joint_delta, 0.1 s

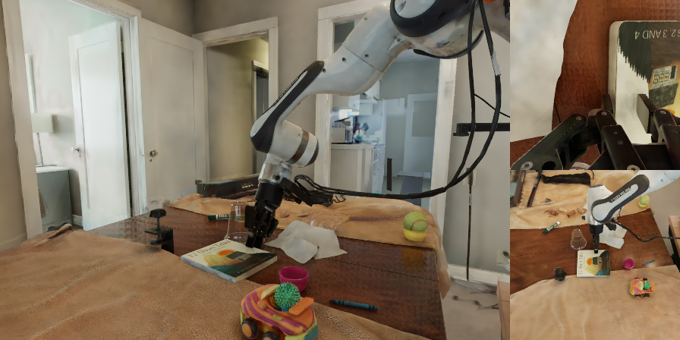R joints -21 43 10 -97 30 130 -32, 648 -43 24, 2 50 -87, 4 86 50, 30. Camera 203 552 315, 59 -80 -12, -80 -59 -1

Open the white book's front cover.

R503492500491502502504500
